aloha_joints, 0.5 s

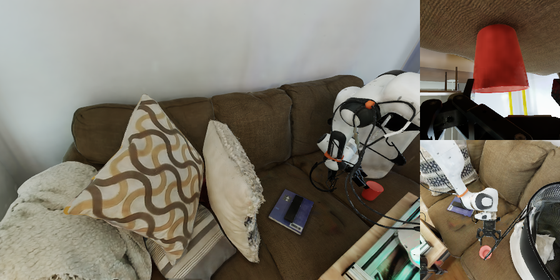R joints -2 80 -32 -98 -16 136 144, 273 -419 112, -69 -47 -54, 54 -84 4, 88. Camera 85 724 881, 68 -45 -58, -52 -85 6
[-0.038, 1.398, -0.565, -1.707, -0.285, 2.372, 2.515, 0.99]

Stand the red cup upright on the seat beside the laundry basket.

[0.105, 1.133, -0.576, -1.909, -0.290, 2.253, 2.510, 1.00]
